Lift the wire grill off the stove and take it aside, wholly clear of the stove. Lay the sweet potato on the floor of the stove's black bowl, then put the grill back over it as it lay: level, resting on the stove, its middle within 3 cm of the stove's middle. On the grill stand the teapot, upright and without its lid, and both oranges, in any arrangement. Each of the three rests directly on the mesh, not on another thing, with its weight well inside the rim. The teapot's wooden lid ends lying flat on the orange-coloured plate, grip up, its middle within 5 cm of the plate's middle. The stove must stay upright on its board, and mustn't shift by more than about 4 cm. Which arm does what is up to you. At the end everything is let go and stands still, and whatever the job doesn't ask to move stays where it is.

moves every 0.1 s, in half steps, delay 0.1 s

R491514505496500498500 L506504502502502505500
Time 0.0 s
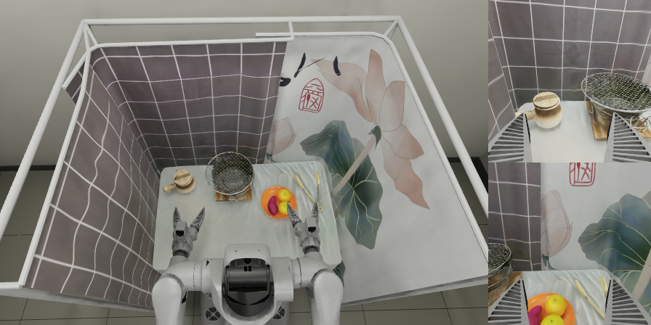C560 R568809372502535594600498499119e547760210 L438816370501539592600501498119e434759208

R484528508492498494500 L508506506505504513500
R472544514489496491491 L518510510510510524491
R465552520487496490491 L524514515513512531492
R462558523485496489489 L528516516514514534490
R462558523483496489494 L528514516514514534494
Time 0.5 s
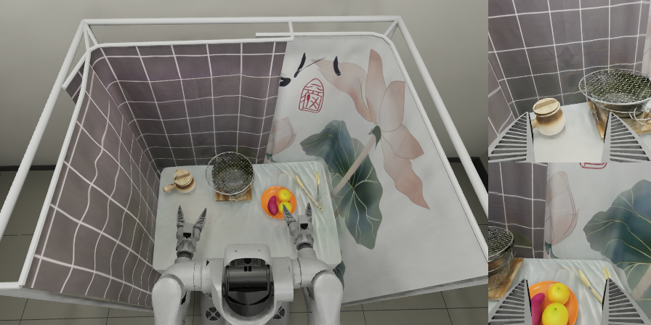C560 R563819375502544590600492502108e550767213 L441818372500533594598520493109e430761210

R475536518490498492500 L520508510509510521500
R477536519490498492495 L520510510509510521494
R471552518487496490494 L522512514514512530494
R467556523485496489491 L530516517516514535491
R468552525486496488495 L532516518516514535494
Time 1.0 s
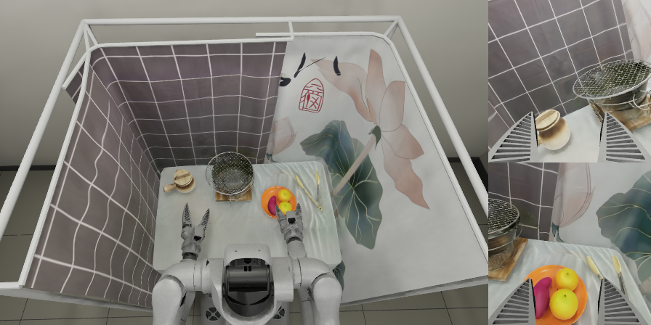C560 R554834378504556583598484506094e553782224 L446823375503523597587548486095e424767215

R470548524488498488492 L532514518514514534490
R473546523489498489495 L530514517514514534494
R474544521489498491493 L530514517514514534491
R476542520489498491500 L530516517514514534494
R479536519490498492494 L530516517516514535491
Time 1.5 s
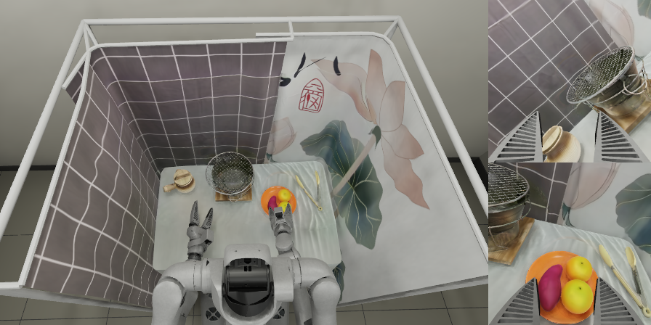C560 R547845382507564577597477511082e552792235 L452827378508514599568571484081e420774221

R480534517490498492500 L530516517516516535494
R482528516492498494500 L530516517514516534491
R487522516493498495500e473514532 L532516518513514536494
R491516511495500496500e474506520 L530516517515514537491
R485516505 L523518518515512537494
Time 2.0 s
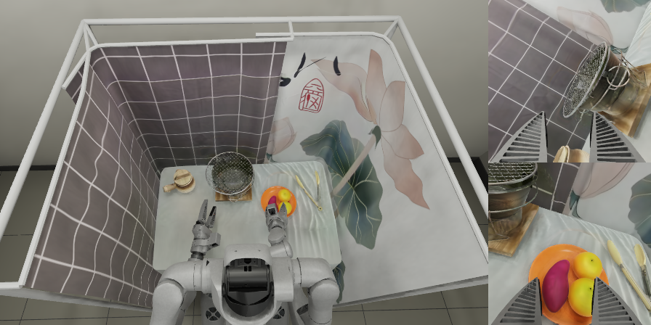C560 R543853385510569572595472514077e548798245 L459831382517506598541590488066e416781229

R490512504496500498495 L523518518514512534490
R491508505497500497495 L521516517513512531494
R498504506 L514512512509508521500
R498504504 L511508511507506518494
L511508509507506518494
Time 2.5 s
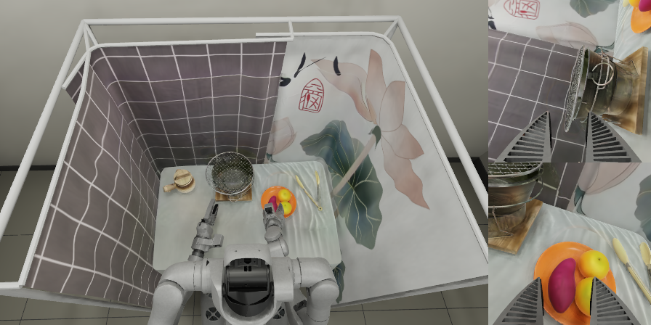C560 R541856386510570570594471515072e545799248 L465835385526501596515599495052e413785237

R498500504e481496499 L510508508506506516500
R498500506e478494500 L508506508505504513500
R489504500497498501500 L506504507504504510500
R491506496 L507504505504504510500
R496504500e485496500 L508506506505504513500
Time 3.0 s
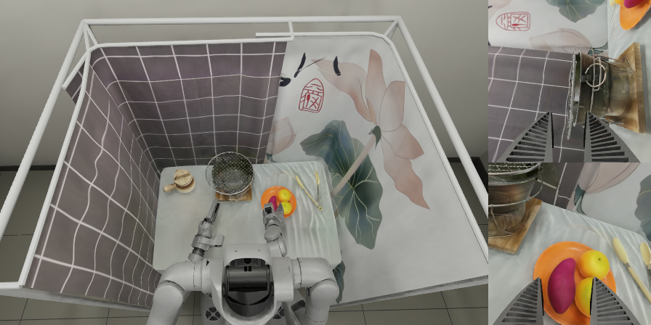C560 R541856386511570570594471515072e543799248 L467836386530500595505600498048e411787240

R497504503e481494499 L507506505504502512500
R491504501 L502502505502502505500
R494502498
R496502498
R494502498
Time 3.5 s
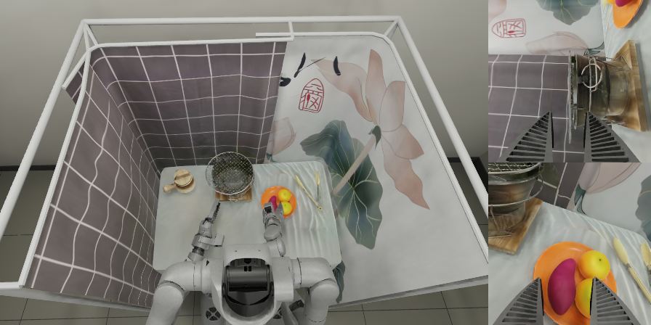C560 R541856387511570570594470515072e541798248 L468837387532500595499600500048e411788241

R494502498
hold
hold
hold
L505502513500500500488
L508502527500500500488
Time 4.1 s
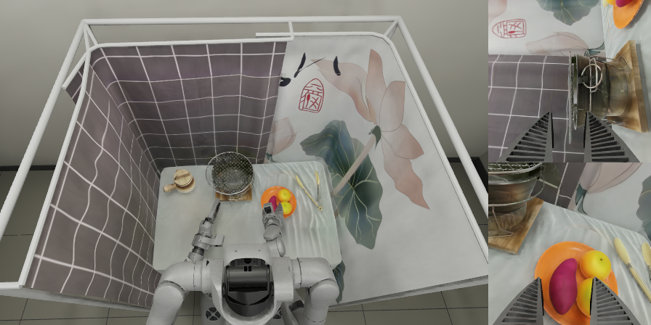C560 R540856387511571570594470516072e541798248 L468837388532500595499600501042e411789243

L515502547500500500484
L520500561502498501491
R502518512494502500492e474502520 L518496555502498501494
R503538525490502498492e464510544 L510496543
R503552538491504501491 L503498523501500503475
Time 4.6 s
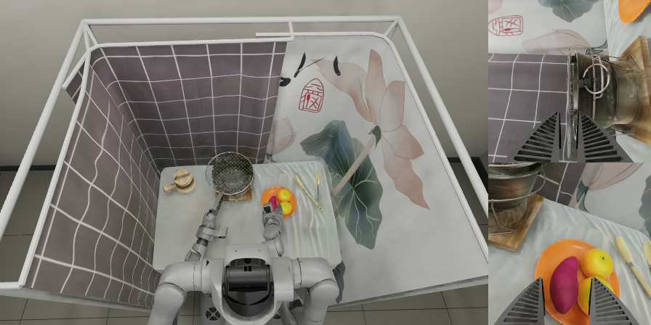C560 R540859387511573568594470517066e539798249 L472837398532500595499600501025e413794249

R510556543494504500500 L500500511499500502475
R504532532 L499502502499500502492
R503518525 L499500502500500500491
R506520522 L499500502500500500491
R506514516501502498477 L500480500
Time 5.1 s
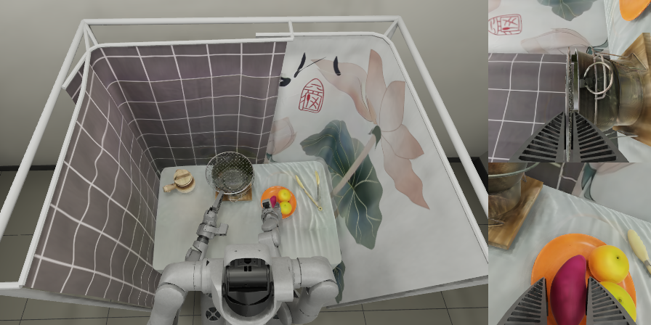C560 R540870393512576564594471517059e534800258 L472837400532500595499600501009e413794250

R506502511501502498477e486498507 L498460499
R503498508500500500486 L479454478500496500491
R502498505502500501486 L459462459500494500491
R507498505502502501486 L461478458
R507486503502500501490 L458490454500494500491
